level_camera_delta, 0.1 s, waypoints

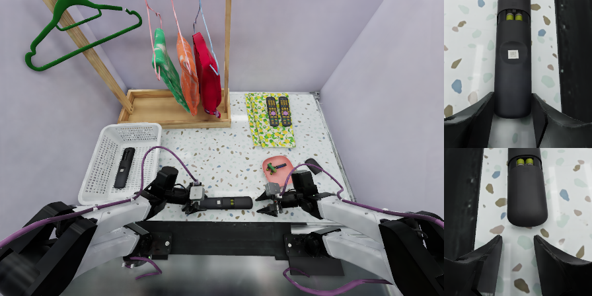R 151 683 106, -92 40 -3, 1 11 99, 38. L -66 682 115, 89 45 -3, 2 -12 -99, 46. Camera 703, 0 88 47, 100 0 0

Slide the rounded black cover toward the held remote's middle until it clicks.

R497493517516496511498 L500500503502498501454
